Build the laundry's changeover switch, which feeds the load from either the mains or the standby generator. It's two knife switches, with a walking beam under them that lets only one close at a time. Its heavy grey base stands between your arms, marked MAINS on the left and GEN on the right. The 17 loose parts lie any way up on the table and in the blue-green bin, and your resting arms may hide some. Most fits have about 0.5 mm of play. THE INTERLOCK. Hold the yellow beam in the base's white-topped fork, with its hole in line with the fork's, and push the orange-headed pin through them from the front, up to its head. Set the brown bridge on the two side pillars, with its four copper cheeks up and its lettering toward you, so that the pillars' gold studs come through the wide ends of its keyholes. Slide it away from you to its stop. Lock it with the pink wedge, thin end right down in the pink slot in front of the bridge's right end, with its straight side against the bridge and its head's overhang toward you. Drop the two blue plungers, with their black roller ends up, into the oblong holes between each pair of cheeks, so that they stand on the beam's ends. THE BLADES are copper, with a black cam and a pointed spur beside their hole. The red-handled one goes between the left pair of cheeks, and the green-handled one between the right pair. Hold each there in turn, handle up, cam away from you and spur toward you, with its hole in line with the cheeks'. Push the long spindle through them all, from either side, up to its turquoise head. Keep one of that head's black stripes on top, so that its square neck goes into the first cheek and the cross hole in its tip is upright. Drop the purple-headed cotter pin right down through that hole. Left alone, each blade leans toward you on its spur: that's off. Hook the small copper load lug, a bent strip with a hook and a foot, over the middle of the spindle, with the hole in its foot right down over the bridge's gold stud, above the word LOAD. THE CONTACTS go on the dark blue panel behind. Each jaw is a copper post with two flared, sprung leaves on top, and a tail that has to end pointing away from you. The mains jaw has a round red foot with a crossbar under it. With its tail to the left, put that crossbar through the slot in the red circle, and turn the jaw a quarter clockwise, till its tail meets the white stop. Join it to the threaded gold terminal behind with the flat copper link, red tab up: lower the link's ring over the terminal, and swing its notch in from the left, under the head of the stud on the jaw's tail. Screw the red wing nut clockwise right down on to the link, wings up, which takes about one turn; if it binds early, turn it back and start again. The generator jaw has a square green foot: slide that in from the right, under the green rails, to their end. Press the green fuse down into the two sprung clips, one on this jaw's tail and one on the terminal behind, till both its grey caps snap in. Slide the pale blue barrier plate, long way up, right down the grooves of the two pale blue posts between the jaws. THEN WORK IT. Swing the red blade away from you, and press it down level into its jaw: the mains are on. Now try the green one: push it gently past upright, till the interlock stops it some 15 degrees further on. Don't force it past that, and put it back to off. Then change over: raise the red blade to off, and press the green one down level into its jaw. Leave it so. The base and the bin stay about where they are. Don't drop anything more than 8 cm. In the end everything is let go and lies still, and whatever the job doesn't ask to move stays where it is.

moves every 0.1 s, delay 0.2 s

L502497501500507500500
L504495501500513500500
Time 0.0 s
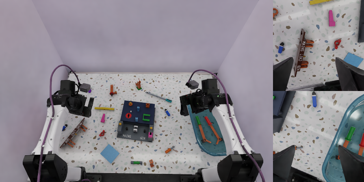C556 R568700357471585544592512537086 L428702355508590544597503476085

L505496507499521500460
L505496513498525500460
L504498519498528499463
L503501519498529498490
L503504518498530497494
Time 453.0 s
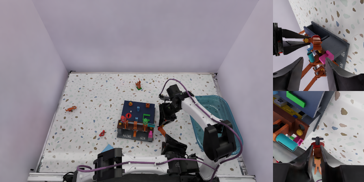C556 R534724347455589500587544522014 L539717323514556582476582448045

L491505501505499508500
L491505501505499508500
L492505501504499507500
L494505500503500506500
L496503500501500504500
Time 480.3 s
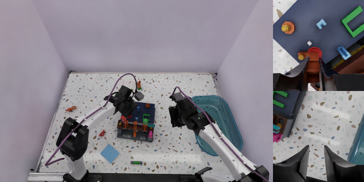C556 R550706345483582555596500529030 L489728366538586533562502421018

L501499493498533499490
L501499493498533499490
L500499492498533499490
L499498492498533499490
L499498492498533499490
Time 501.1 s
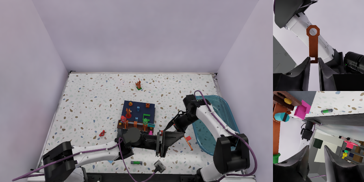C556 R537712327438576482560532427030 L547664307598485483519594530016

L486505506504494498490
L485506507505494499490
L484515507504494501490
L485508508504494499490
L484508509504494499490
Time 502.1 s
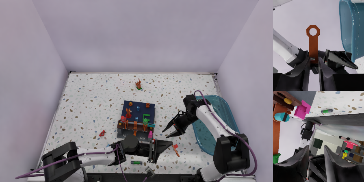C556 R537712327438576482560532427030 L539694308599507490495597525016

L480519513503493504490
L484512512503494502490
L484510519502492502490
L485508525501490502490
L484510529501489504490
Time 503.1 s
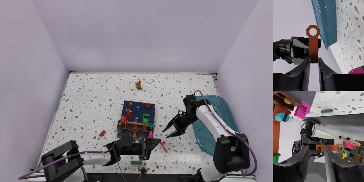C556 R537712327438576482560532427030 L529711318597524505475595518016

L495500513502496500490
L495498512502496499490
L495498514502496499490
L495499513501496499490
L495498513501496499490
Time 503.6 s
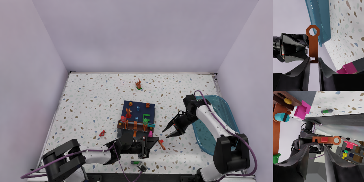C556 R537712327438576482560532427030 L528715321596528508471595515016

L496496512502497499490
L497495510502497499490
L498494508502498498490
L499492507502498498490
L499492507503498497490
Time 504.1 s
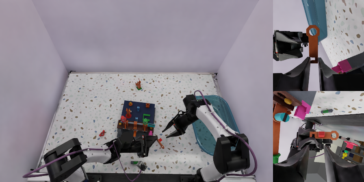C556 R537712327438576482560532427030 L526717323595530509469594513016

L499491506503498497490
L499491506503499497490
L500491505503499497490
L501491503502500497490
L502492500502500498490
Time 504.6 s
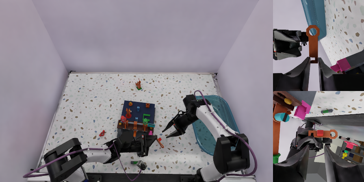C556 R537712327438576482560532427030 L526717324595530511469594513016

L502494500
L501495499
L501495499
L501495499
L501496499
L501496499
L501496500
L501496500
L501497500
L501498500
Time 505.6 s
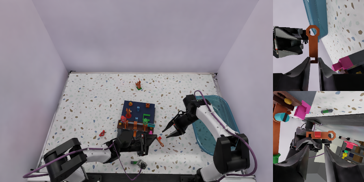C556 R537712327438576482560532427030 L526716324595528512470594514016

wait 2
R496505500499499499500
R492510499498497499500
R492510499498498498500
R490513498498498499500
R491512497
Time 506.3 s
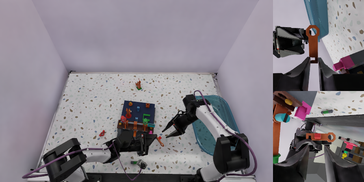C556 R536713327438576481561532428030 L526715325595528512470594514016

R491512498
R491509499
R491508500
R491508500
R492507500497502499500
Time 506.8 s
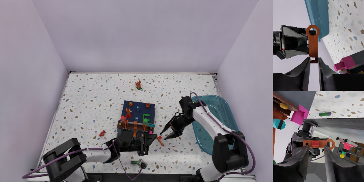C556 R534716326439577480563532429030 L526715325595528512471595515016

R493507499497502499500
R493506500497502499500
R494506499497501499500
R495504499
R496504499
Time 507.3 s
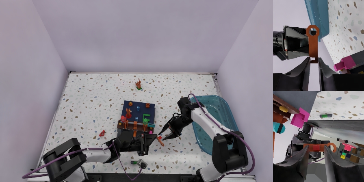C556 R532718326439577481563532429030 L526715325595528512471595515016

R497503500497501499500
R497503500497501499500
R497503499497501499500
R497502499
R498501500
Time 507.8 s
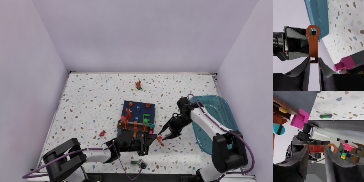C556 R532719326439577480563531429030 L526715325595528512470594514016

hold
hold
hold
hold
hold
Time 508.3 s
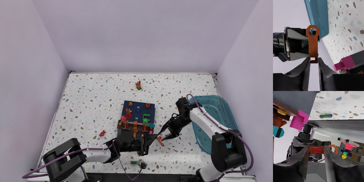C556 R531719326439577479562530428030 L526715325595528512470594514016

R500499500501500500470
R500499500501500500470
R500499500500500500481
R500500500500500500487
R500499500500500500487
R500499500501500500487
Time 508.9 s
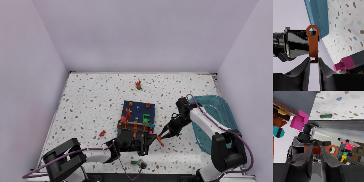C556 R531719326439577479562530428014 L526715325595528512470594514017

hold
hold
hold
hold
L500500500500500500517
L500500500500500500517
L500500500500500500516
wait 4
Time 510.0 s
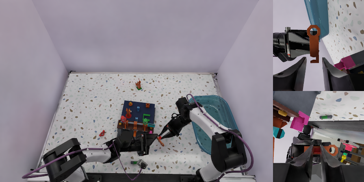C556 R531719326440577480563530428014 L526715325595528512470594514032

L493498499
L489497499
L485497498
L486503497
R501502500 L486506497
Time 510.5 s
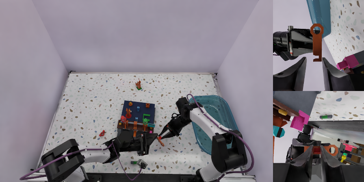C556 R531719326439577480562531428014 L525712324596527513472595515032

R502502500 L486506497
R502503500 L485507496
R502502500 L484507496
L484512495498501503500
L486515495497501504500
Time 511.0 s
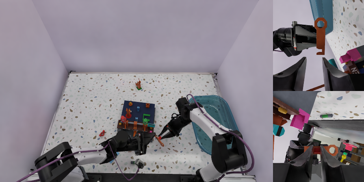C556 R531719326439577480562530428014 L522709324596524513474595517032

L489517495497501504500
L491517496496501504500
L492517497496501504500
L492517497496501504500
L493517497497501504500
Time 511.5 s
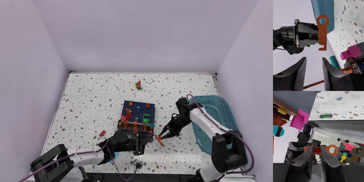C556 R531719326440577480563530428014 L521709324596524513474595517032

L494514497497501503500
L497509498
L499504499
hold
hold
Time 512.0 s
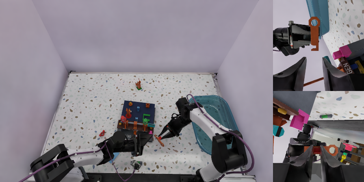C556 R531719326440577480563530428014 L519712323596527512471595515032

hold
L496504501498499502500
L492507501496498504500
L483512504492496507500
L476513506489494508500
L467518507485491510500
L462526506481489513500
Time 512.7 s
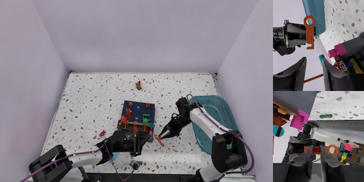C556 R531719326440577480563530428014 L515714325594532513467594511032

L470526502482492511500
L469526500479490511500
L466527499477489510500
R499496502 L463524499475486509500
R499492504502500501490 L463522499474485507500
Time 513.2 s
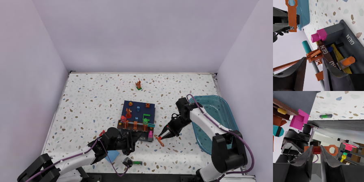C556 R531719326440577480563530428014 L503720328587545518456589490032

R497484508504500502490 L467523495472485507500
R496476513507500502490 L469523493471484506500
R494465521509500503490 L472520491471484505500
R493459524511500503490 L475515492472484503500
R493454525511500504490 L479510492474485502500
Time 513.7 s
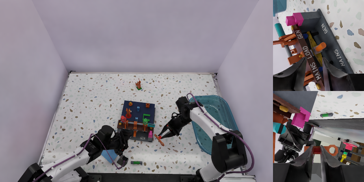C556 R531715328439577481562532429014 L489728328579558520454578458032

R493453523510500503490 L483506493477486502500
R494454521509500503490 L487502493480487501500
R495453519509500503490 L488500493482488500500
R496454517509500503490 L487499493482488500500
R496453516510500503490 L487499493483488500500
